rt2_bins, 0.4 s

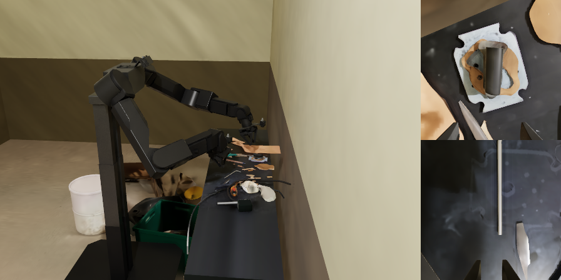R 444 -57 74, 16 27 -95, 86 -51 0, 15. L 589 218 93, 30 -12 -94, -39 -92 0, 44. Camera 539 -1710 803, -8 94 -34, 100 9 0

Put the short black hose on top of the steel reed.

0 127 126 130 129 127 127 213 127 132 131 129 128 128 140
